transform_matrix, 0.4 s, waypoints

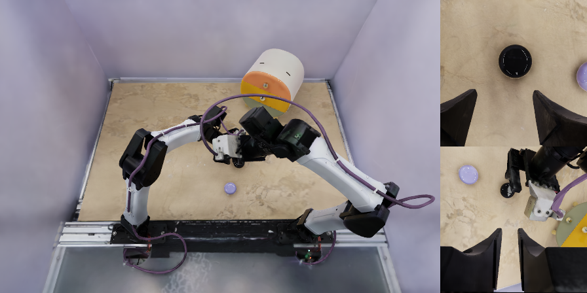R 202 -71 271, 28 46 -84, 93 10 36, 20. L 307 -34 54, -12 -69 -72, -99 16 0, 72. Camera -156 15 951, 49 -1 -87, 0 -100 1
right matrix: -0.247 0.927 0.282 0.202 0.884 0.097 0.457 -0.071 0.396 0.362 -0.844 0.271; gripper: 0.020
left matrix: -0.115 -0.987 -0.117 0.307 -0.709 0.163 -0.686 -0.034 0.696 0.004 -0.718 0.054; gripper: 0.072

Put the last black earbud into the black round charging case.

right matrix: -0.247 0.927 0.282 0.202 0.884 0.097 0.457 -0.071 0.396 0.363 -0.843 0.271
left matrix: -0.131 -0.981 -0.140 0.302 -0.710 0.191 -0.678 -0.005 0.692 0.011 -0.721 0.077
